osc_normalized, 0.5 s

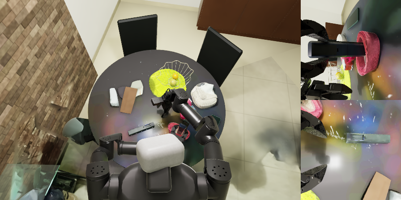R 522 -48 69, -10 29 -95, 94 33 0, 75. L 366 -187 170, 75 -44 -50, 51 86 1, 47. Camera -19 25 1364, 45 0 -89, -1 -100 0

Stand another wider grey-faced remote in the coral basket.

[0.000, 0.000, 0.000, 0.000, 0.000, 0.000, -0.61, -0.020, -0.042, -0.075, 0.007, 0.007, 0.002, 0.92]
